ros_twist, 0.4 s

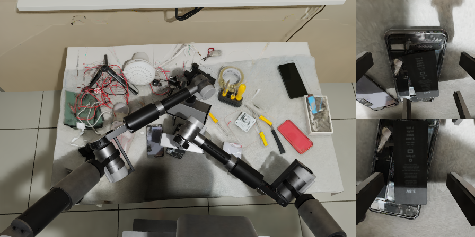R 445 40 40, 30 -3 -95, -14 -99 -1, 58. L 516 37 37, -21 6 -98, -34 -94 1, 82. Camera 58 59 1228, 38 0 -92, 5 -100 2

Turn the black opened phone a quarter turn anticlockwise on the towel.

right_twist: {linear: {x: 0.005, y: 0.002, z: -0.006}, angular: {x: 0.00, y: 0.00, z: 0.00}}
right_gripper: {position: 0.057}
left_twist: {linear: {x: -0.001, y: 0.004, z: -0.009}, angular: {x: 0.00, y: 0.00, z: 0.00}}
left_gripper: {position: 0.081}
